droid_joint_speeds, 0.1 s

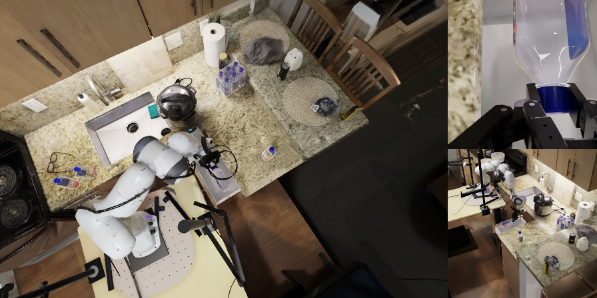R joints -67 63 4 -102 -61 137 -9, 493 152 46, 12 -55 -83, -99 -5 -11, 29. Camera 412 -154 1458, 13 27 -96, 90 -44 0

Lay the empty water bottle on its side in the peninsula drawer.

[0.02, 0.43, -0.02, 0.41, -0.01, 0.02, 0.00, 1.00]
